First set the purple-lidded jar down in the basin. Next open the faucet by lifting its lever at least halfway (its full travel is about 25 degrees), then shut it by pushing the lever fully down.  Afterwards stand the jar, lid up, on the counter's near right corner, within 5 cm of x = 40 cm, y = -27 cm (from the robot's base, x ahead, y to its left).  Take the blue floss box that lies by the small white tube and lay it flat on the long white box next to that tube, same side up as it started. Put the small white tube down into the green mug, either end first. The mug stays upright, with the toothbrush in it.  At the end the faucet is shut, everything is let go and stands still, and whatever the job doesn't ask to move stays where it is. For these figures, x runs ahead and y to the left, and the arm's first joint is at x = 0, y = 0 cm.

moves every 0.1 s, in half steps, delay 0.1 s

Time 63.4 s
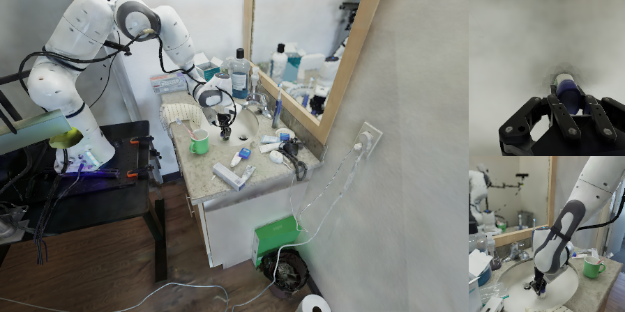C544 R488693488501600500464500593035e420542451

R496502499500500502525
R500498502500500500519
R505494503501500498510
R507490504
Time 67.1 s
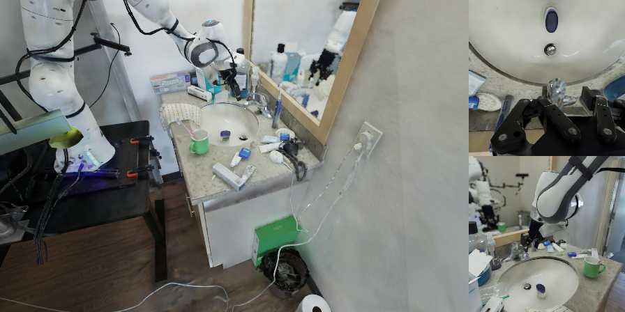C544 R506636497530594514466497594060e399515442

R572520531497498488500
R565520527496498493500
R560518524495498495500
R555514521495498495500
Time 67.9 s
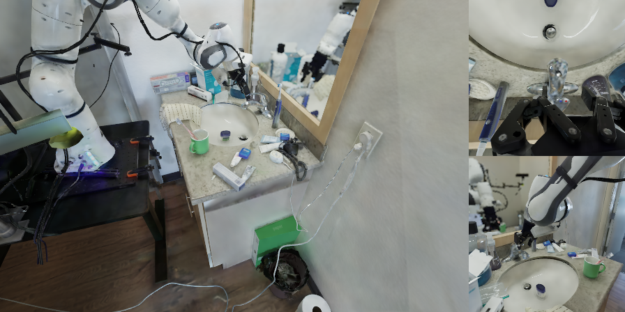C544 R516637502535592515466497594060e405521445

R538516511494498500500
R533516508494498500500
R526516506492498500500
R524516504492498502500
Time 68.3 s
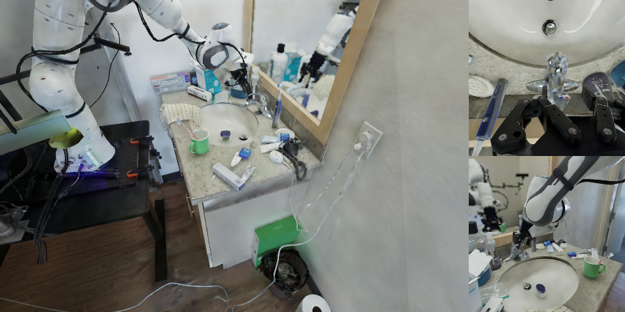C544 R518638503536592516466497594060e406522446

R523514502492498502500
R521514503494498500500
R522510505
R518506506
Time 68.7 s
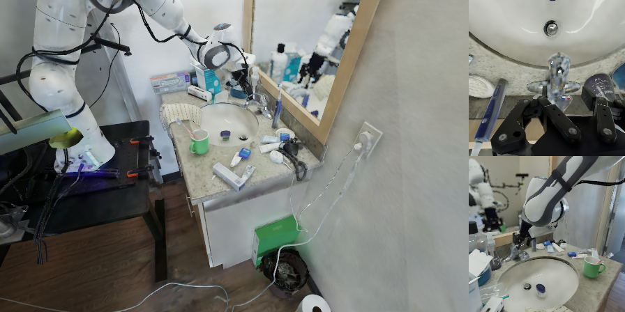C544 R520639503535593514466499594060e407524446

R512500505
R505496505
R500494502
R498496499
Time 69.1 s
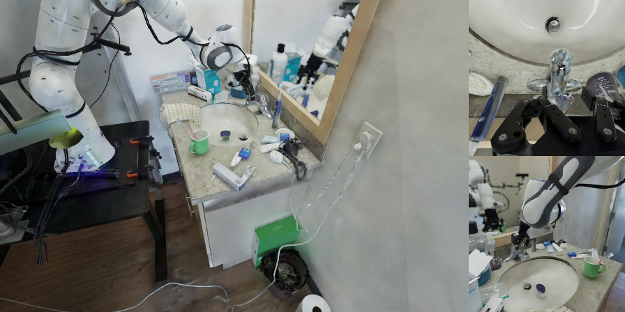C544 R522640504535593513465500594060e409526447

R495498497
R495498497
R495498497
R495498497
R495498497
R495498497
R495498497
R498500499500500502460
R498500500500500502460
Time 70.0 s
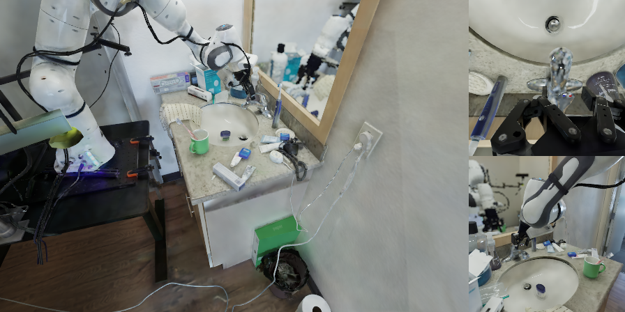C544 R522640504536593513465500594059e409526448

R500500500500500502460
R500498502500500500460
R500498502500500500461
R500498502500500500470
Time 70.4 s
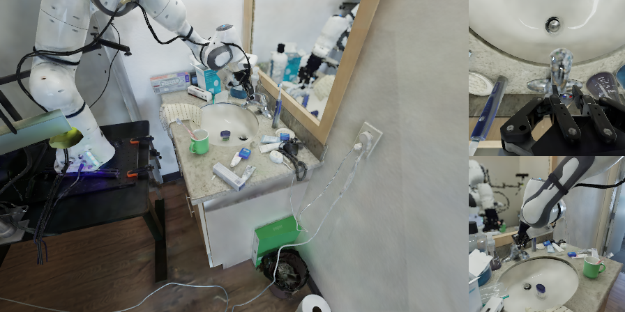C544 R522640504535593513465500594028e409526448

R500498502500500500473
R500498502500500500473
R504492501496500509473
R507484502495500520490
R512476505490500532490
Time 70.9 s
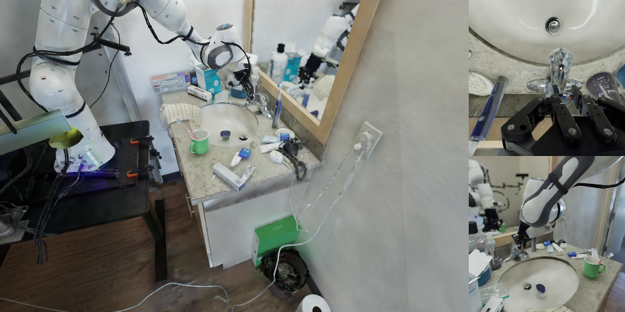C544 R522640504534593512465500594027e409526448

R514472507489500538490
R517472508491500539490
R518472508494498541490
R517478508495498536490
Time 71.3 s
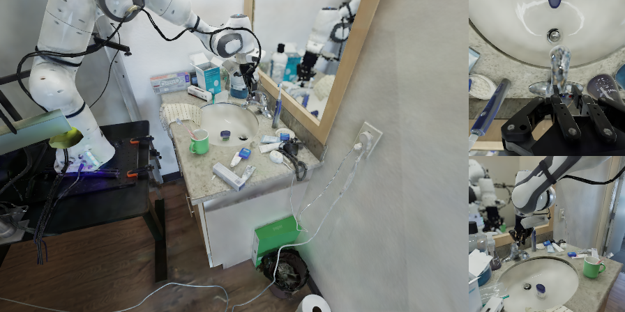C544 R523636504519598504467503594027e412530449

R517480508498498532490
R512488507502498522490
R510492506504496516490
R508496506507496511490
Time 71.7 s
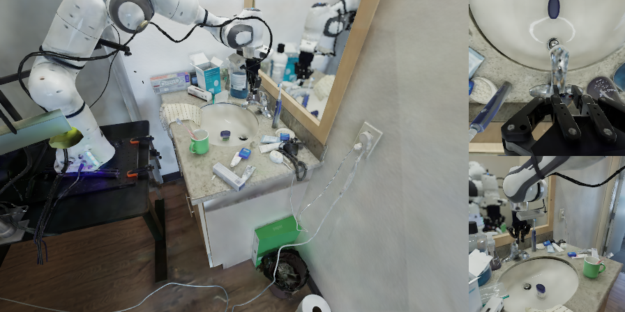C544 R525634504507600499467503594027e417537451

R507496504508496508490
R505498505508496506490
R505498505508496506490
R505498505507496504490
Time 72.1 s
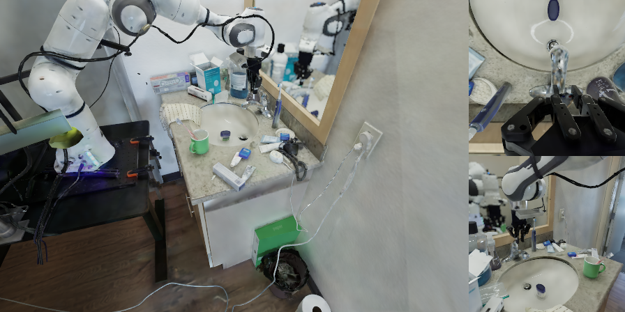C544 R525633505504600499467502594027e418539451

R505500505507498502490
R505500503
R505502503
R502502501
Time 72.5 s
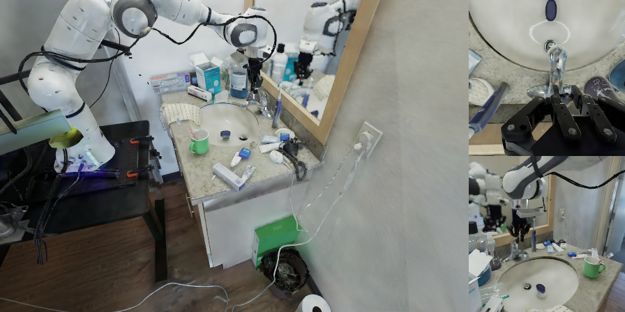C544 R525633505502600502466499594027e419540450

R502502501
R502504501
R502504501
R502504501
R502504501
R502504501
R502502501
R500508500502500491490
R496512499504500483490
R489522497509500469490
R484532496512500458490
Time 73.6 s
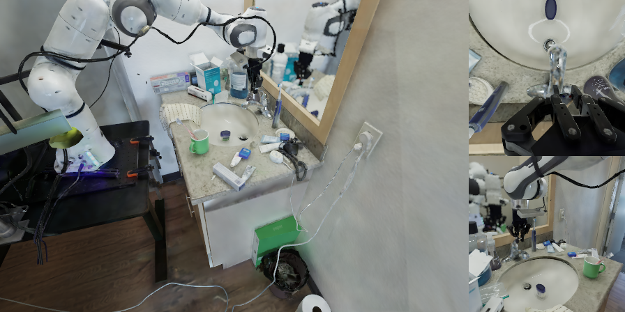C544 R525633505505600504466498594027e418538449

R480534495509500463490
R475540492508500465490
R473544490506500467490
R473544492505502470490
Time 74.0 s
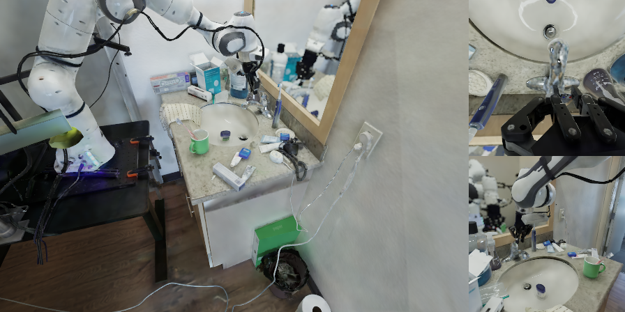C544 R525634505521597511465497594027e413529447

R477540491504502474490
R478540493502502477490
R480540493502502477490
R480540495502502477490
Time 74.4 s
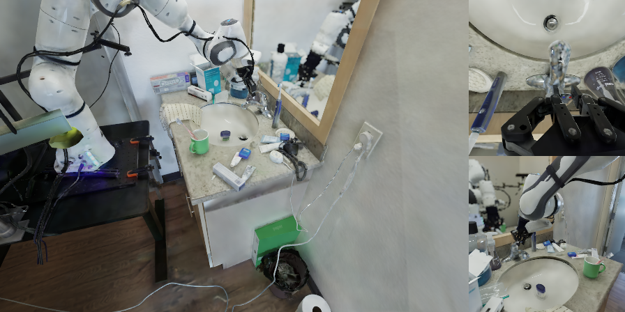C544 R524636504533593515465498594027e409526447

R484536494502502483490
R486530495499502490490
R491522498499502494490
R493518498
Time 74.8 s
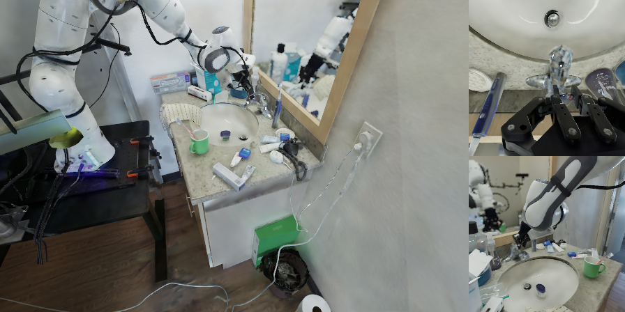C544 R522639504540590516465499594027e408525447

R493516498
R493516498
R493516498
R493516498
R493516498
R493516498
R493516498
R493516498
R493516498
R493516498
R496508499500500498537
R500500500500500500537
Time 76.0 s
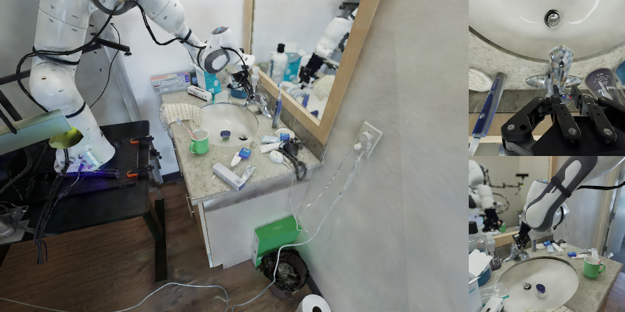C544 R522639504541590517465499594027e408525447

R500500500500500500537
R498500500500500500530
R493500506500498500521
R492502508500498500512
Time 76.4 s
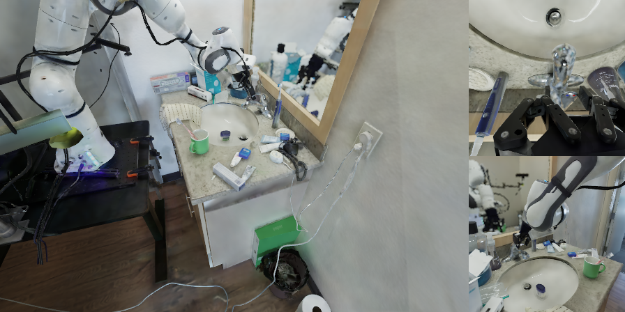C544 R523639503541590516465499594056e408525447

R490502509
R491502506
R493502504
R494502501
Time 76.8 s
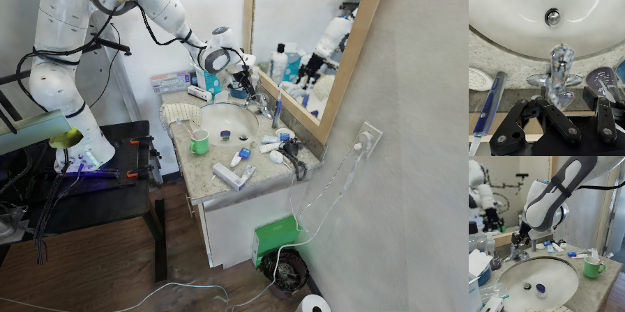C544 R523639504541590517465498594065e408525447

R496502499
R496502499
R496502499
R496500499
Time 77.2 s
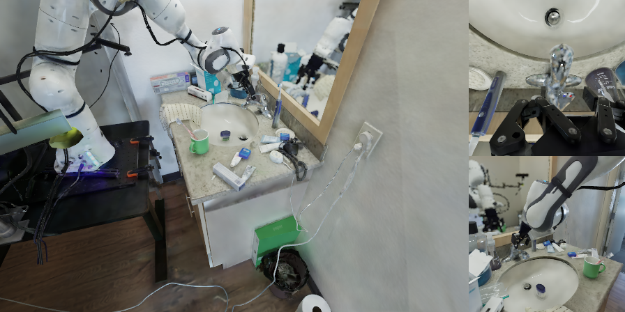C544 R523639504541590517464499593065e409525447

R496500499
R495500497
R495500497
R498498499
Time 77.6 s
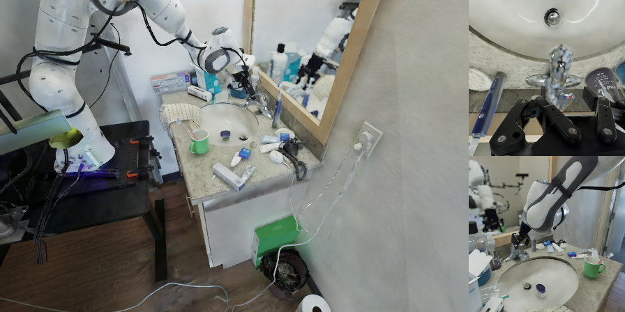C544 R523639504541590517464499593065e409525447

hold
hold
hold
R498496499498500500460
R498496499498500500460
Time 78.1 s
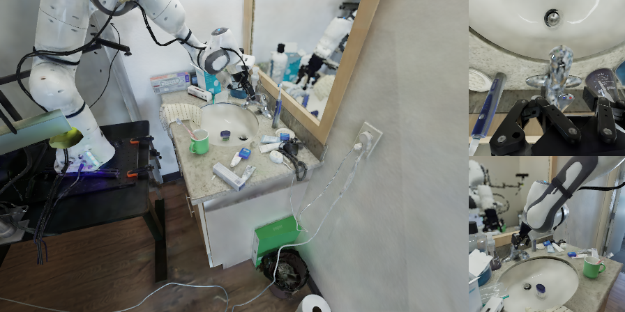C544 R522640504541590517464499593063e409525447

R498496499498500500460
R498496499500500500460
R498498499500500500460
R498498499500500502466
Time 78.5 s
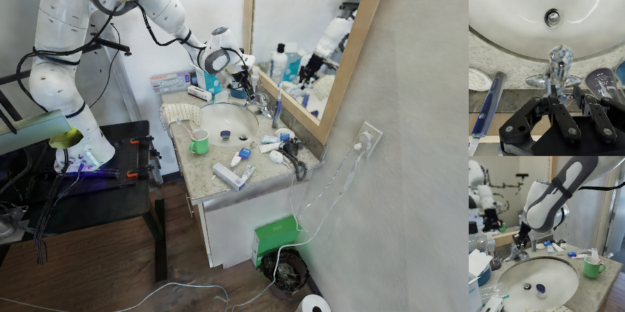C544 R522639504541590517464499593031e409525447

R498500499499500502473
R498500499499500502473
R498500499499500502473
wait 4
R495504497500500500490
R493510498501500498490
R491514496
R489518497
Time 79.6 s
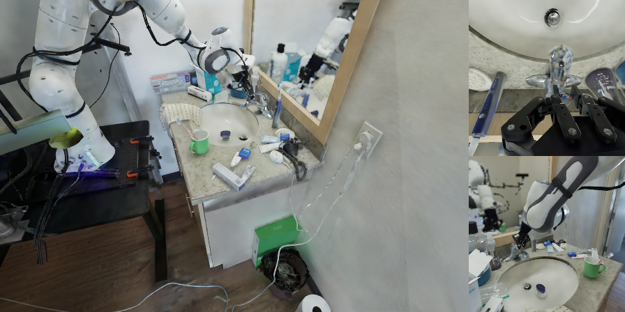C544 R522639504541589517464499593027e409525447

R486522495
R486524495
R486522495
R486522495
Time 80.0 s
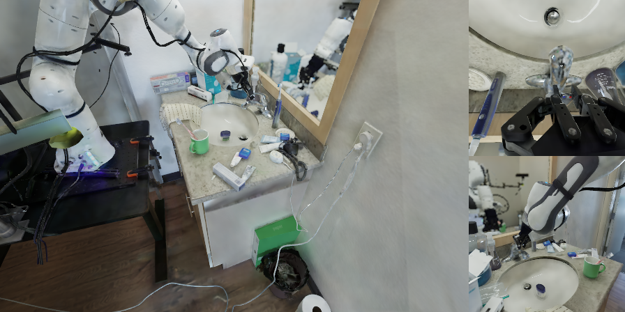C544 R522640504542589518464498593027e409525447

R486522495
R486522495
R486522495
R486522495
R486522495
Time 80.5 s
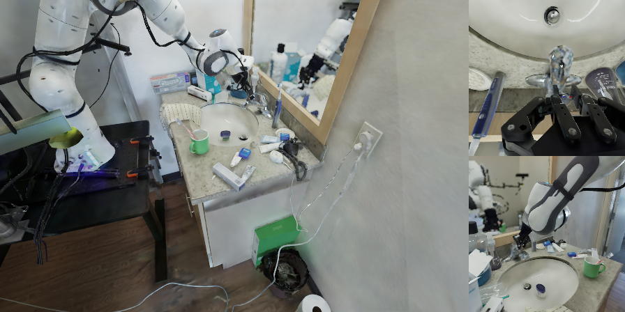C544 R522640504543588518464498593027e409525447

R486522495
R486522495
R486522495
R486522495
R486522495
R486522495
R491516496499500502537
R495508497499500502537
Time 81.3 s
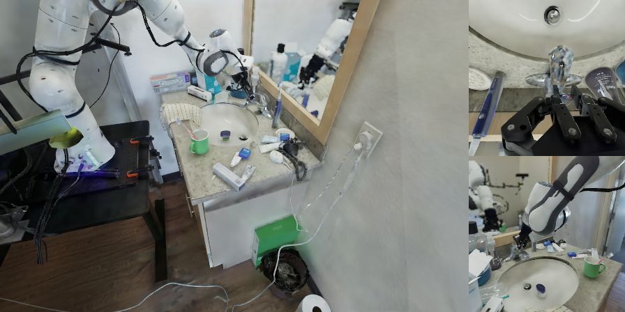C544 R522640504544588518464498593027e408525447

R495508497499500502537
R502500501498502500530
R509492504500500498521
R512490505500500498512
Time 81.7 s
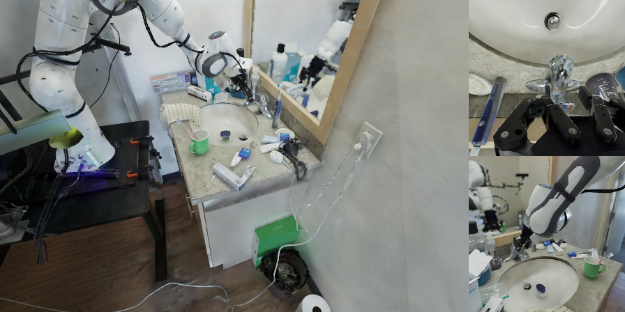C544 R520642503542589517464499593057e408525447

R512490505
R513490503
R513490503
R512490505
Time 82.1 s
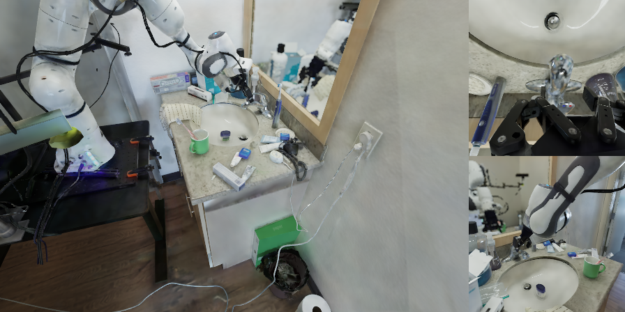C544 R520642503542589517464499593065e408525447

R510492506
R505496505
hold
hold
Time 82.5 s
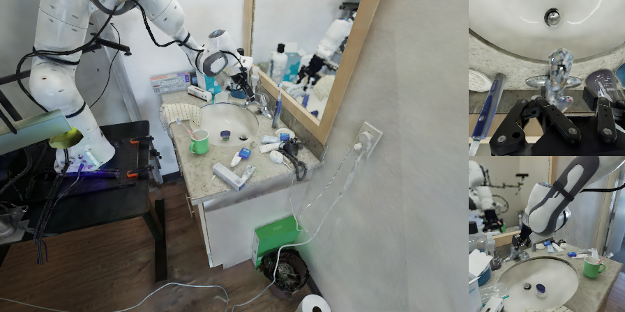C544 R522641504543589518464499593065e408525448

hold
hold
hold
R476500486498500507500
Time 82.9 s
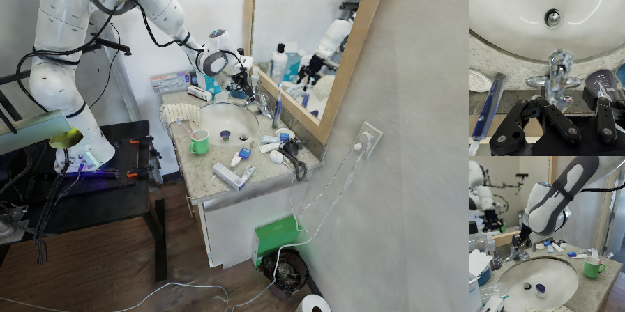C544 R521641504543589517464499593065e408525447

R448498474495500512500
R424498462494500518500
R404498454493500520500
R392500449493498522500
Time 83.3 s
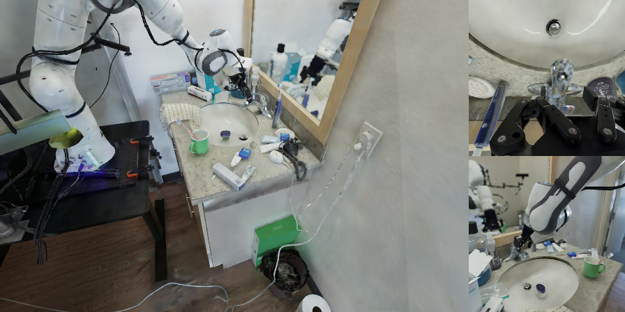C544 R517642501538592514465500594065e407523447

R411496461496498516500
R414512464496498517500
R412530465496498517500
R408544464495498522500
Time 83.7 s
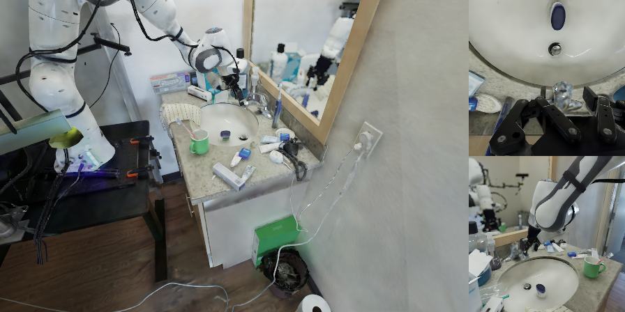C544 R507644495530595510465501594065e403519444

R427534473498498517500
R439544479498498517500
R446554483498498517500
R446572483499498521500
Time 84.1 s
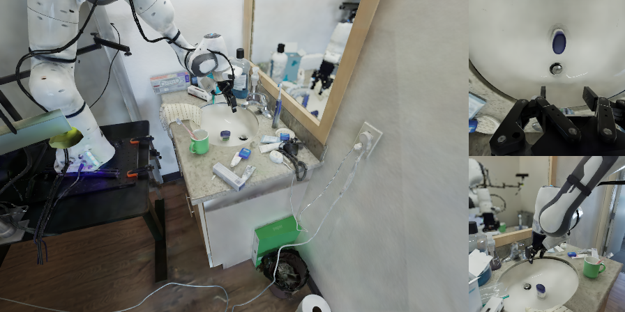C544 R498651491521598505465502594065e403518444

R461560491500496516500
R470570495500496516500
R478572502500496516500
R484572504500498516500
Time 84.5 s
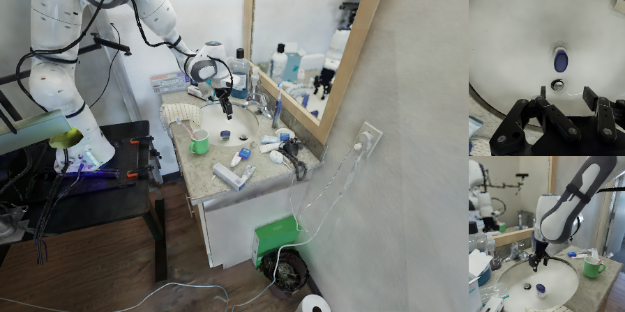C544 R492659488514599502465503594065e404520445

R492566508502498516500
R497554511503498514500
R499546513505498511500
R500538515505496511500
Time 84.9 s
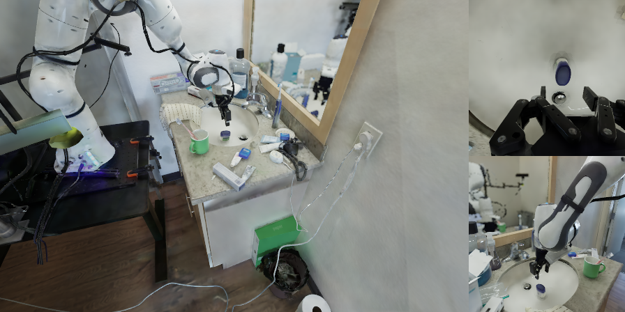C544 R490668487507600499465504594065e409525447

R498532515506496509500
R498530515506498509500
R497528513506498509500
R495528514506498509500
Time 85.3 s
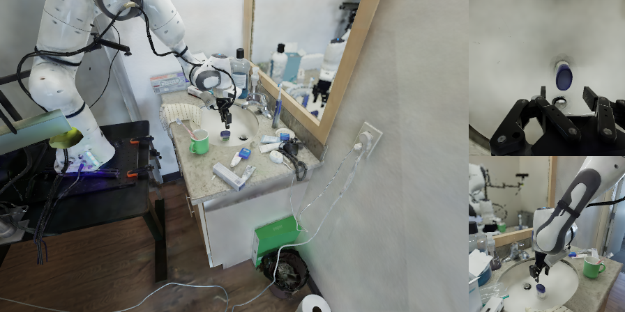C544 R490672487505600498465504594065e411528448

R497528513506498509500
R498524515508498506500
R498518515508498506500
R498512515508498506500
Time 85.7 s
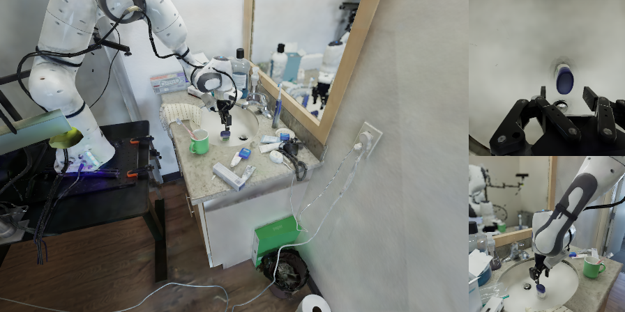C544 R489675486502600496465504594065e412530448

R498508515507498504500
R498506515509498504500
R497506513509498504500
R499506511507498502500
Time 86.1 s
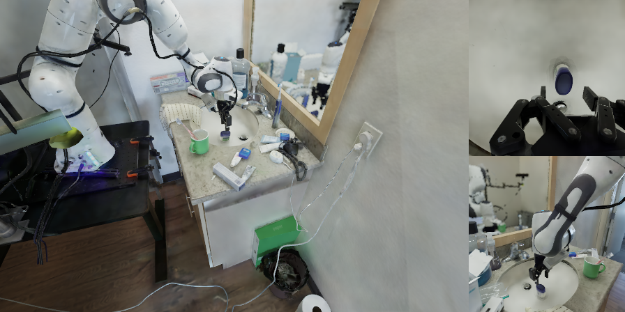C544 R489676487501600498465503594065e413531448

R501506506
R501504504
R501502504
hold
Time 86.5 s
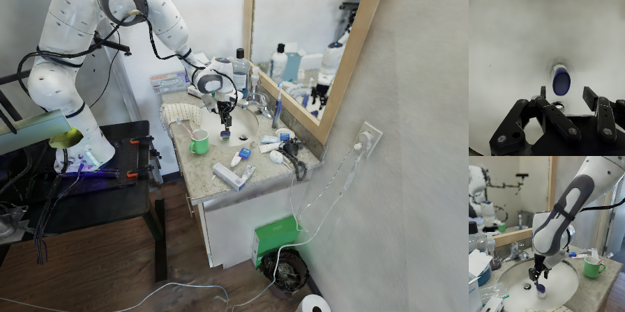C544 R489677488500600500464500593065e414531448

hold
hold
R502520500
R500540500500498500500
R500556500
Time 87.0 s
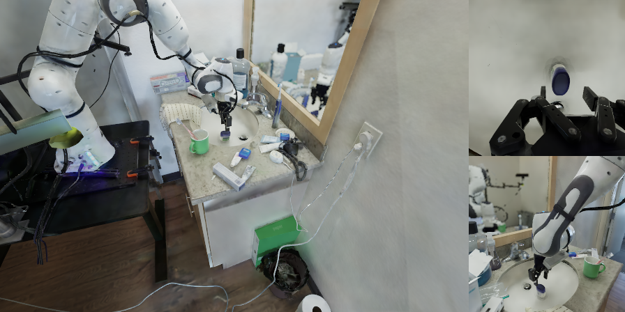C544 R489677488500600500464500593065e414532448

R502562500500496500500
R504556501
R504546501
R505532503
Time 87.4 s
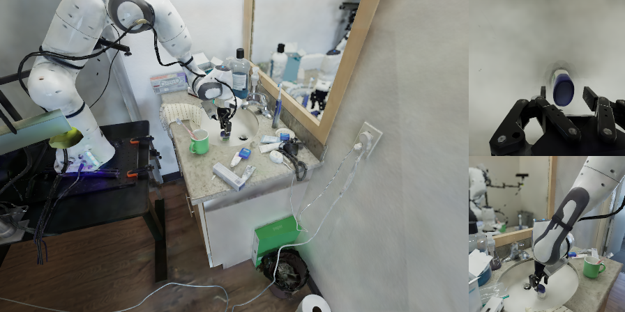C544 R488686488500600500463500593065e417537450

R505524503
R505520503502498500500
R505520503
R504520501
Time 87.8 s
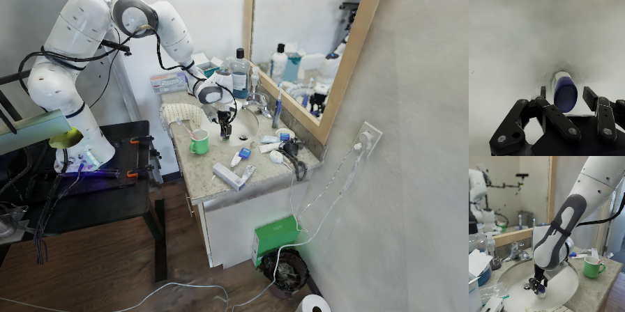C544 R488690488500600500462500593065e419540450

R504520501
R502518501
R502512501
R502506501
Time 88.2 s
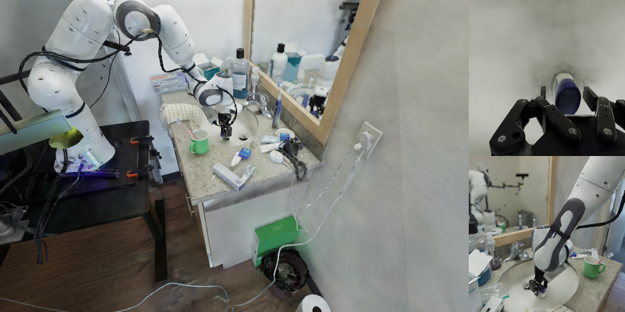C544 R488693488500600500462499592065e420542450

hold
hold
hold
hold
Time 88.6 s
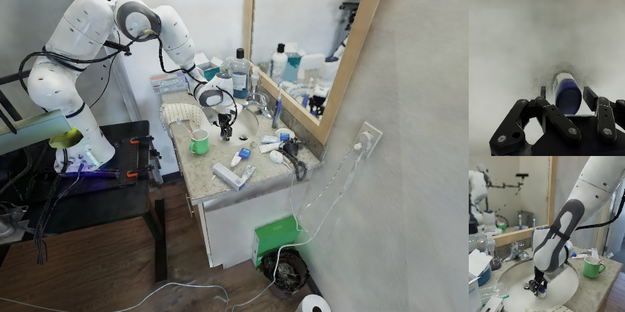C544 R489693488500600501462499592065e420542451

R498502500500498500460
R498500500500498500460
R498500500500498500460
R500500500500500500460
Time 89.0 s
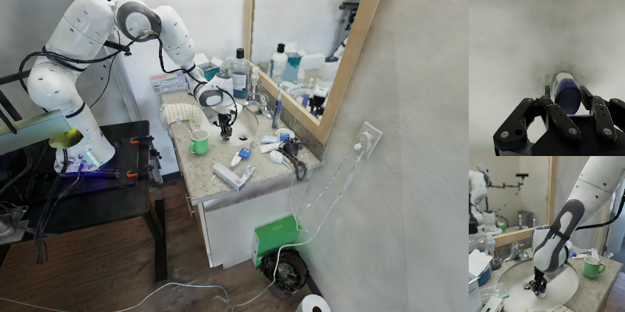C544 R489693488500600501461499592053e420542451

R500500500500500500460
R500500498500500500464
R500500498500500500465
R500470498498502499465
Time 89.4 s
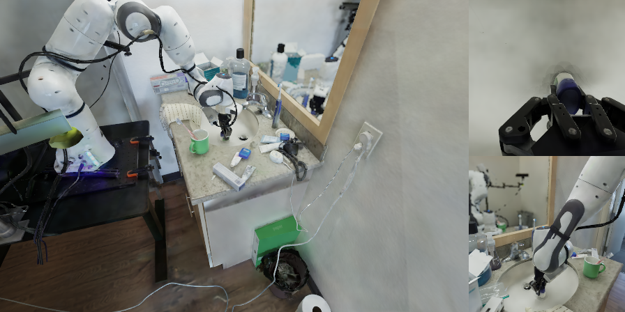C544 R489693488500600501461499592035e420542450

R500440498
R500396492498520499490
R497356482498536499490
R488332470496548499490
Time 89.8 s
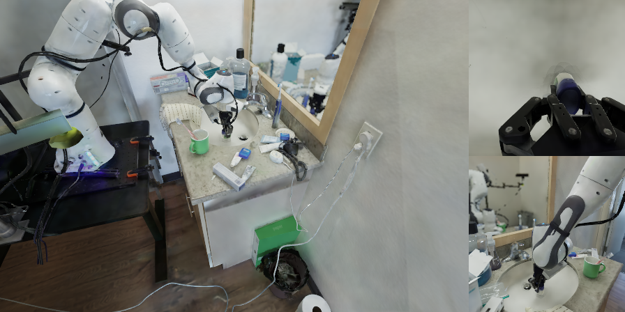C544 R491688489502600502464499593035e419539450

R477320460494554500490
R468366465492540502490
R465374453493542504490
R468378440495548503490
